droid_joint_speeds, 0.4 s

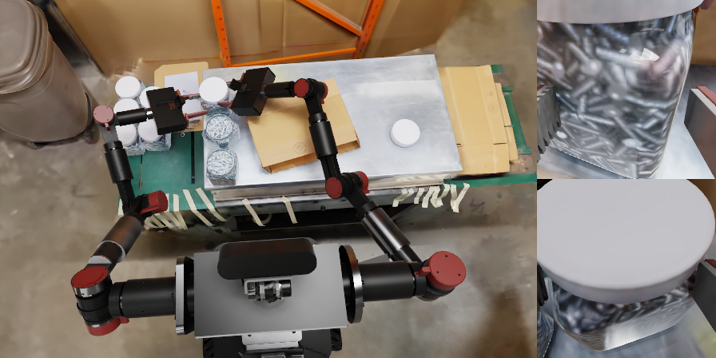R joints 165 -116 -63 -30 13 71 -60, 603 94 275, 33 76 -57, 92 -39 1, 68. L joints -132 -95 74 -67 -60 91 73, 596 185 232, 27 -93 -25, -96 -28 0, 58. Camera -6 -3 1303, 29 -2 -96, -7 -100 0

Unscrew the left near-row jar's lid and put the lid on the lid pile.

[0.01, 0.01, 0.00, 0.02, 0.00, -0.02, -0.01, 0.29, 0.00, 0.00, 0.00, 0.00, 0.00, 0.00, 0.00, 0.06]
